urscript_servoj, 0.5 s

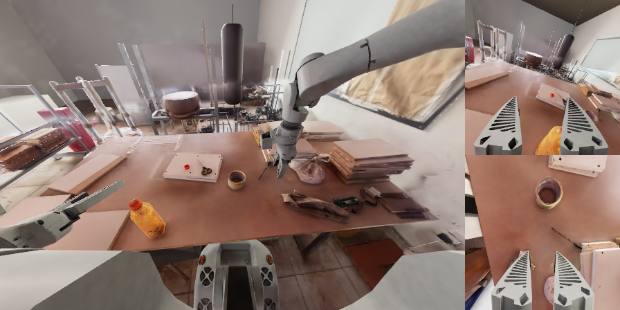R joints 59 -39 -134 -120 63 -56 35, 320 -182 132, 9 -5 -99, 100 -1 9, 64. L joints 159 -10 -63 -159 -72 19 -25, 127 413 243, 94 -1 -35, 10 -94 32, 119. Base. Camera -107 25 566, 78 0 -63, 0 -100 0
servoj([1.0309, -0.6734, -2.3394, -2.1009, 1.0952, -0.9765, 0.6054]) # right
rq_move(118) # right
servoj([2.7676, -0.1694, -1.0990, -2.7785, -1.2563, 0.3300, -0.4328]) # left
rq_move(2) # left
set_base([0.000, 0.000, 0.0000])

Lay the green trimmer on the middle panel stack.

servoj([1.1614, -0.7805, -2.5231, -2.2280, 0.8766, -0.8994, 0.7170]) # right
rq_move(115) # right
rq_move(0) # left
set_base([0.000, 0.000, 0.0004])
